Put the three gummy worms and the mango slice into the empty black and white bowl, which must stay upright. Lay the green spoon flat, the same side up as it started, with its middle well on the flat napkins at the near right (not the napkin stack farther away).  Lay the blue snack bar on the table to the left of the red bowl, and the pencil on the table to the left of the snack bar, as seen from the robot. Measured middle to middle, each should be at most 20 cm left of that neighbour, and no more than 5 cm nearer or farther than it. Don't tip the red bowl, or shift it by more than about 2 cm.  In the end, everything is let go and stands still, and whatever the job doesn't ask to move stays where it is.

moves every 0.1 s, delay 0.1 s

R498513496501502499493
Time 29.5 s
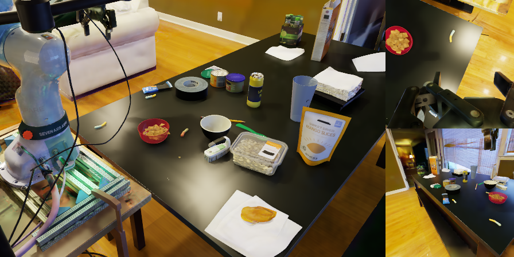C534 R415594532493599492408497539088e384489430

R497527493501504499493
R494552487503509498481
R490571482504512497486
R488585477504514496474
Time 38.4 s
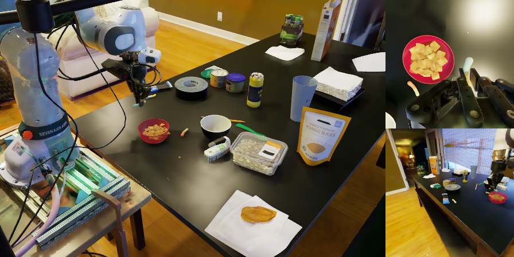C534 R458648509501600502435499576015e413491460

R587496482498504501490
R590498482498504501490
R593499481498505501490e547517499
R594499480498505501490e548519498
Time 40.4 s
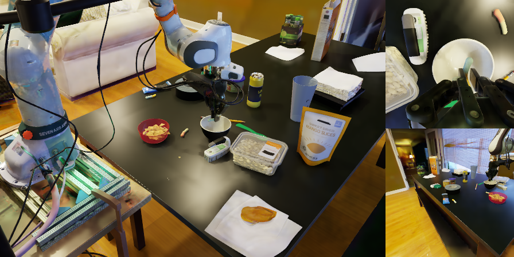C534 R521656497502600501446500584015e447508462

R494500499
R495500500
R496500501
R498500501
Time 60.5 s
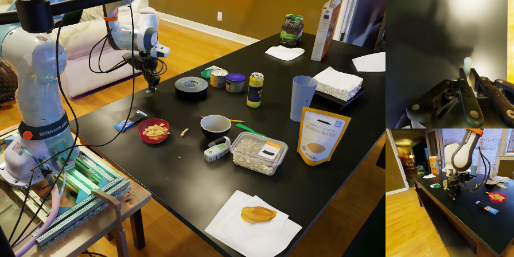C534 R455663578500600502443498582014e432518495

R540433430497500500490
R547456418
R549475413497501501490
R549485414
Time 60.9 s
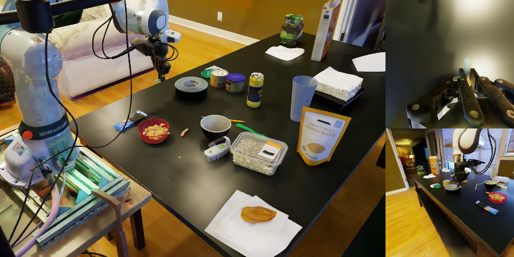C534 R472650560501600501444500583014e432507482

R549487418
R550486423
R550485426501500500490
R551484427
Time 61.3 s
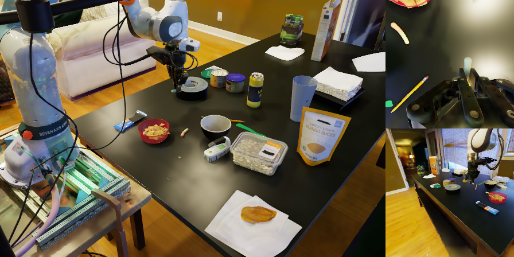C534 R490650537500600499446501584014e436504473

R551484428
R552485429502500500490
R551486431
R552487433501500499490
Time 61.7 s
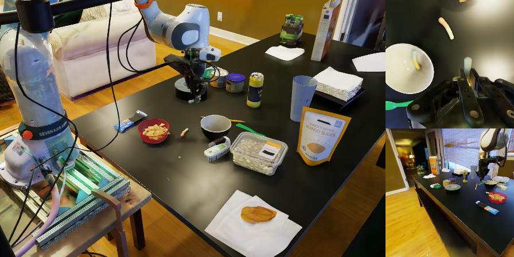C534 R507650515500600499447501585014e440504465

R546495444
R540505454501500500490
R525514474
R515519489
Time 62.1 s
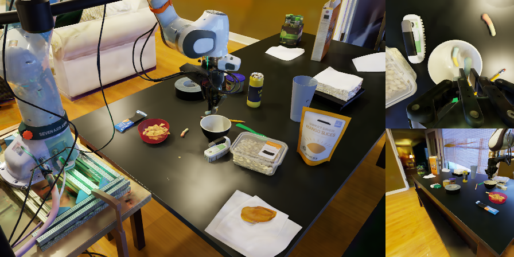C534 R520651497501600498448502585014e444506460

R507513500
R504504505e501504509
R504495505e496499507
R504490504
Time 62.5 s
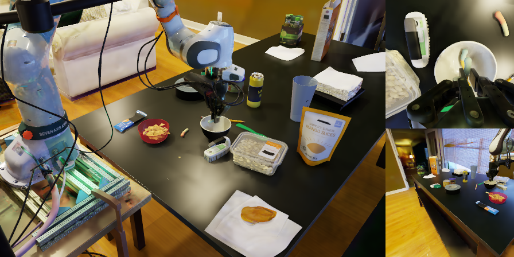C534 R521657496499600499448501585014e448509461

R503488503
R502489502
R501490501
R499491500
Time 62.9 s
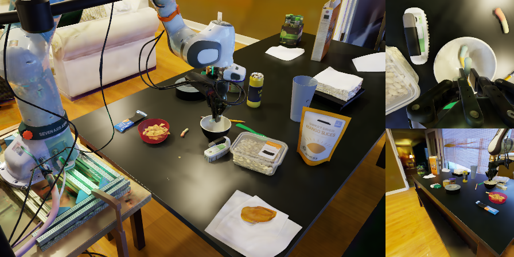C534 R523656497500600500447500585014e448509462

R498493499
R497495498
R495498497
R494500497
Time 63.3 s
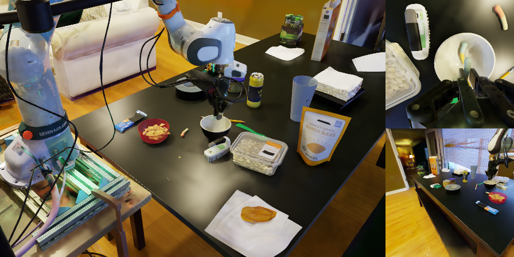C534 R523654498501600500447500585014e447508462

R495501498
R496500499
R498500499
hold
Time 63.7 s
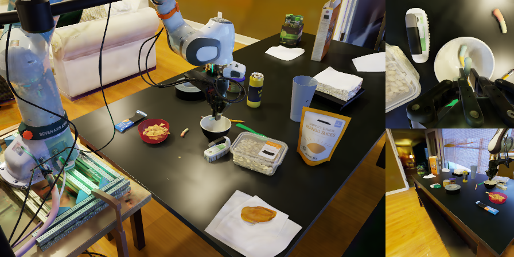C534 R522655497500600500447500585014e447508462

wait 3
R501510501
R501521501
R501535501
R503547501
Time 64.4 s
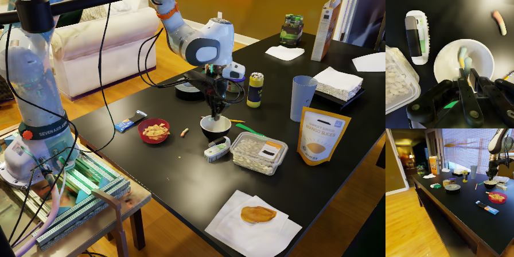C534 R521657497499600499447500585014e448509462

R506547502
R509543503
R512530505
R513519506501500497490
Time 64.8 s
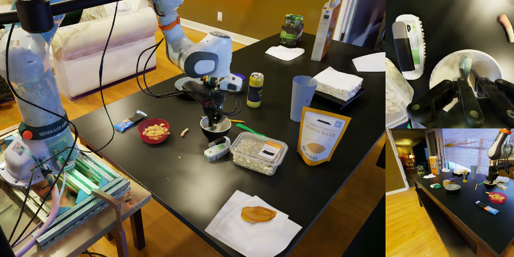C534 R519667496497600499447499585014e452513464

R513511506501500497516
R513508505501500497516
R512496505501500497516
R511484504500500497508
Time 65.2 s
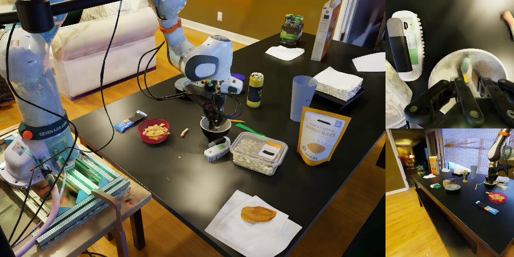C534 R520668496498600500447499585029e453514464

R508461504
R505439503
R504426515500510500500
R504422527500520500500
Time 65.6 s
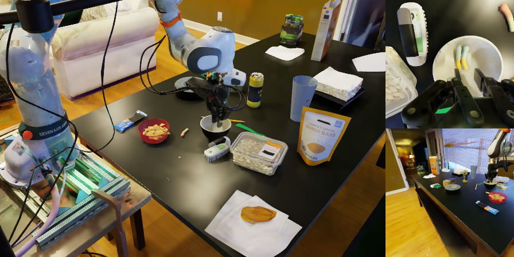C534 R524656498501600500448500586030e448510463

R506442545500533501500
R508465558500541501500
R512494563499546501500
R516514563499547502500
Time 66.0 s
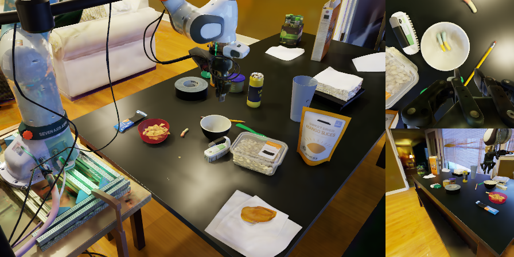C534 R525639513502600501481499598030e442506466

R518536550499539502500
R518550537499530502500
R516551520499519502500
R514545509499512501500
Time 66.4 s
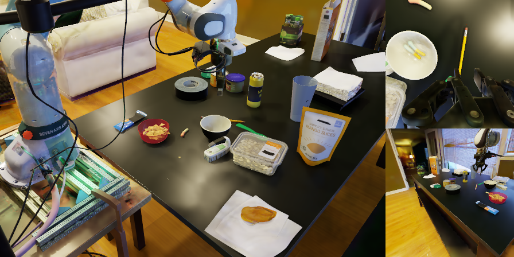C534 R527647526499600500513500599030e445512474

R513530505499507499500
R512517504500505499500
R509508505500503498500
R508504505500503498500
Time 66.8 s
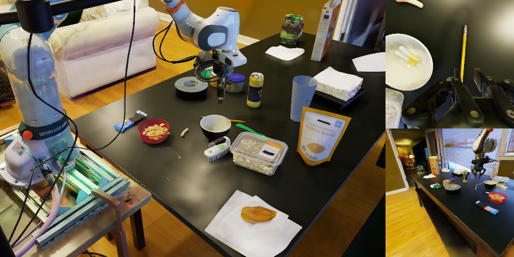C534 R529654526499600499517501599030e449517477

R506504504
R505505503
R504506502
R504506501
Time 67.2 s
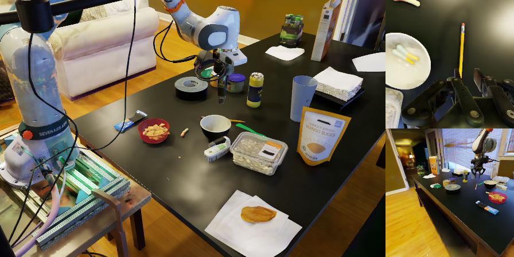C534 R529654527500600499519501598030e449517477

R503505500
R502502500
hold
hold
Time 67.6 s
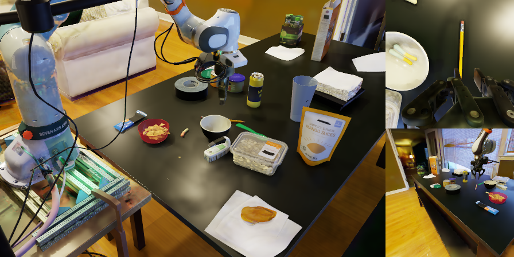C534 R530655527500600499520500598030e450519478

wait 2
R499499499
R499499499
R499499499
R499499499
R499499499
R500510499
R502522498
R504533498
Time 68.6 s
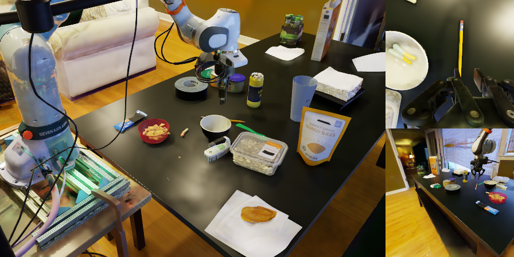C534 R530656527500600499520501598030e451520478

R506540499500499500500
R507533500
R508530501
R508525502
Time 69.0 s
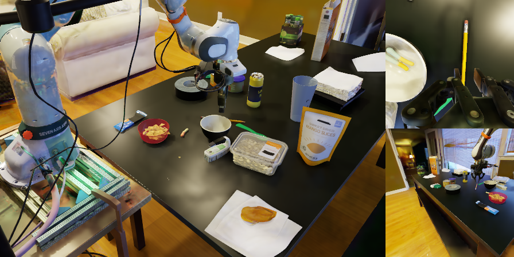C534 R530665526500600499520501598030e453524480

R507523502
R506521501
R505516501
R505514501
